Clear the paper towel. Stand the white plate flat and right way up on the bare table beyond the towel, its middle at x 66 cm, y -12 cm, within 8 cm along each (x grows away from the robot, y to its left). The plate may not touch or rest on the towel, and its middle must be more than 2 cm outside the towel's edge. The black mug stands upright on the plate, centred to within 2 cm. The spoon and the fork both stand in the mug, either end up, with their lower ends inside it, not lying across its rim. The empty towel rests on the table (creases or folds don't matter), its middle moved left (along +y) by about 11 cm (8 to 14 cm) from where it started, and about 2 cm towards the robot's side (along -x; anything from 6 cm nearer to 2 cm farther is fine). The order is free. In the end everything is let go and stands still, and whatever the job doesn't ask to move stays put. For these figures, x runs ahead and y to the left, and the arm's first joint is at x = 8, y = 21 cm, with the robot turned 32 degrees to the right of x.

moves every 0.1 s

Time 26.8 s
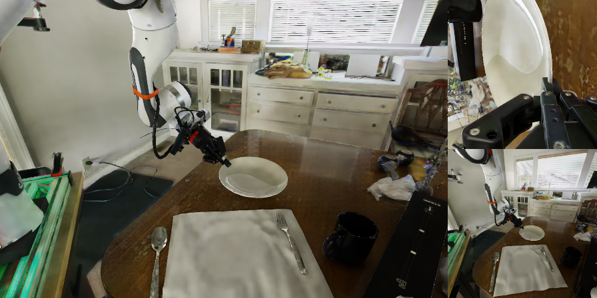C526 R508600420569554452457584533005e444469379

R522505547
R521505543
R519509537498500502496
R517512531499500503496
R516512524499500503496
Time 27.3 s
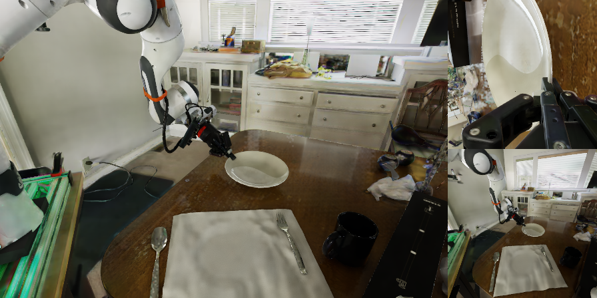C526 R513602434568555452456583534005e445478385

R513514516499500504496
R511515511500500504496
R508515508500499504496
R507514507501498504496
R506513506501498504496
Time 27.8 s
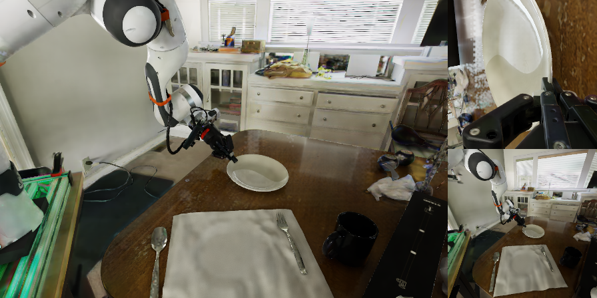C526 R514607437566558452454581535005e446483387

R507512505501498504496
R506513504501498505496
R505514503501498505496
R505514503501498505496
R505514502501498504496
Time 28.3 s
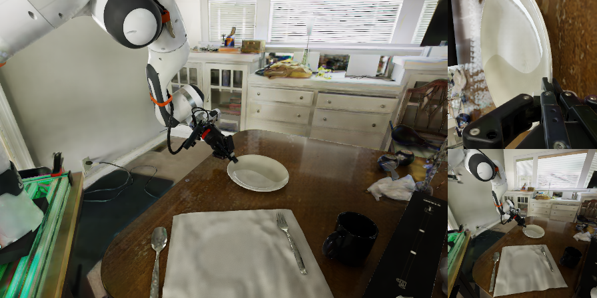C526 R515607437565559452453581536004e446484387

R504513502501498504496
R504513502501498504496
R504512502501498504496
R504512502501498504496
R504511501501498503496
R503508501
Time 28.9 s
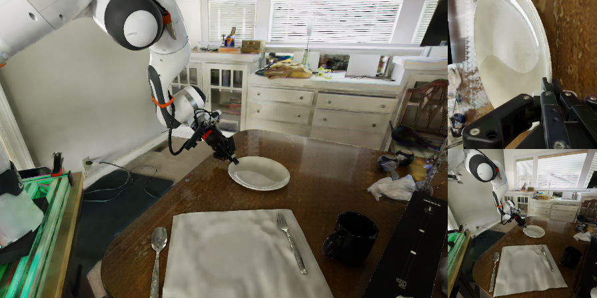C526 R516609437564560453451580535005e447485386

R501506501
R500505501
R499504501
R499504501
R499504501
R499504501
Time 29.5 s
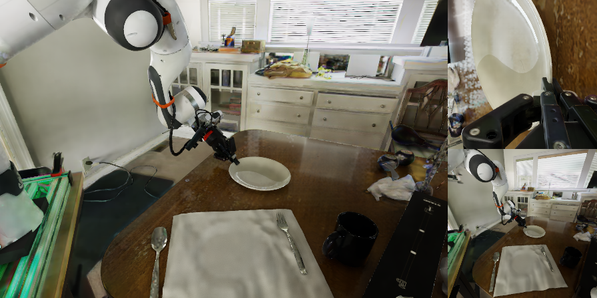C526 R516609437564561454450579536005e447485386

R499503501
R499503501
R499503501
R499502501
R499502500
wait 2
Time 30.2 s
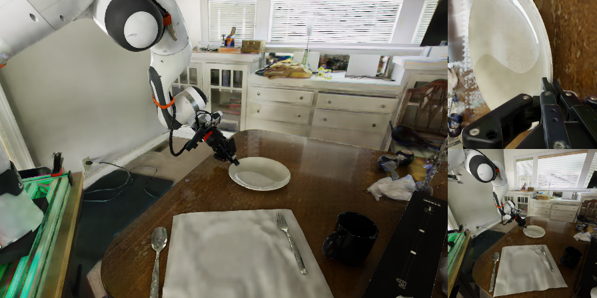C526 R516610438564562454450579536005e447485386

R499500500500500500518
R499500500500500500518
R500499500500500500517
R501496498499501499508
R503492498
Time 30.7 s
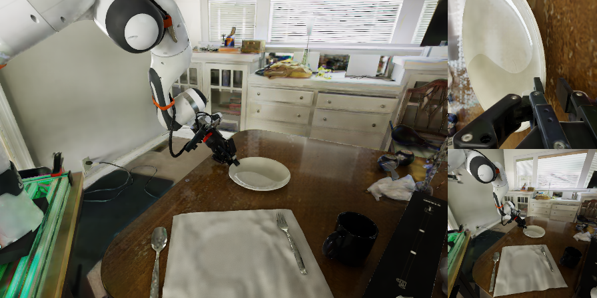C526 R515612438563563455448578536023e447486386

R503492498
R502493498
R502493498
R501493498
R500494499
R499495499
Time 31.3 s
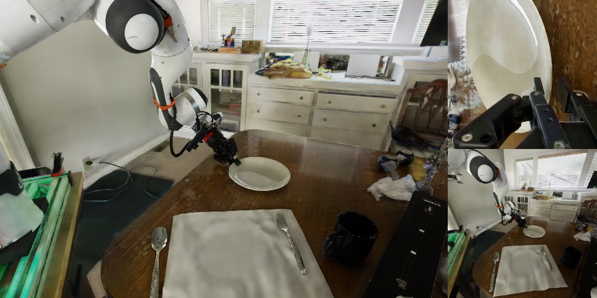C526 R516611438564562454450579536023e447486386

R494490503
R489485507
R486473508502500502500
R484463507504501503500
R492456494506503506500
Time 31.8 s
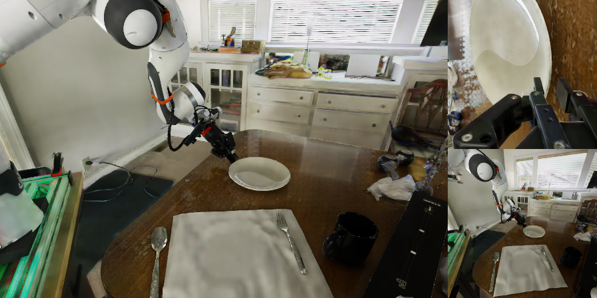C526 R514606441562564454449577538023e447483385

R499454481508504508500
R510463466509504510500
R517474457510503510500
R518484454509502510500
R516491454509502509506
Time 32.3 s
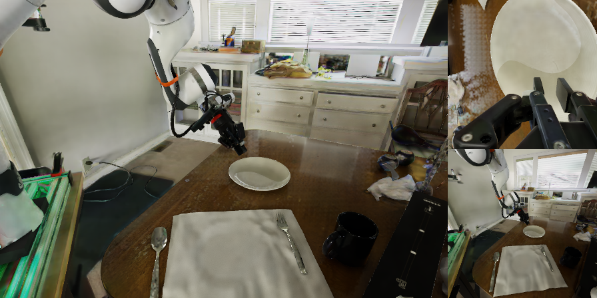C526 R520594432554572457445569547023e448471375

R514493457509502509506
R514493459509502509506
R507493471507501507500
R508492471507502506500
R509492471507502506500
